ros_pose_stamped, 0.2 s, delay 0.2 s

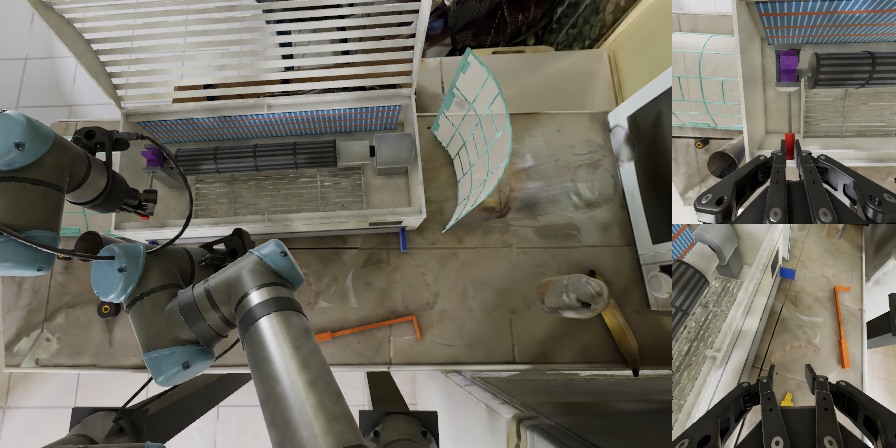R 361 -47 106, 7 -45 -89, -96 -28 6, 47. L 480 198 145, -1 1 -100, 4 -100 -1, 15. Camera 295 -217 852, 21 4 -98, 0 -100 -5
right_pose: {position: {x: 0.3614, y: -0.0469, z: 0.1062}, orientation: {x: 0.783, y: -0.575, z: 0.169, w: 0.164}}
right_gripper: {position: 0.0475}
left_pose: {position: {x: 0.4798, y: 0.1982, z: 0.1450}, orientation: {x: -1.000, y: -0.019, z: 0.006, w: 0.003}}
left_gripper: {position: 0.0148}

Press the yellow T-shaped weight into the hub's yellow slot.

right_pose: {position: {x: 0.3424, y: 0.0515, z: 0.0632}, orientation: {x: 0.685, y: -0.649, z: 0.235, w: 0.232}}
right_gripper: {position: 0.0477}
left_pose: {position: {x: 0.4803, y: 0.1985, z: 0.1403}, orientation: {x: -1.000, y: -0.019, z: 0.006, w: 0.003}}
left_gripper: {position: 0.0000}
